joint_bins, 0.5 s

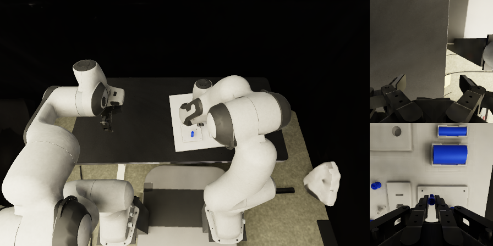R joints 11 8 2 -147 -1 154 53, 439 -149 73, 0 0 -100, -99 -10 0, 12. L joints -1 -40 1 -154 1 112 44, 324 250 297, -4 1 -100, -100 0 4, 85. Camera -182 -46 1140, 50 -2 -86, -3 -100 1

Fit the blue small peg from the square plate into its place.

131 135 129 125 126 138 134 0 128 128 128 128 128 128 128 255
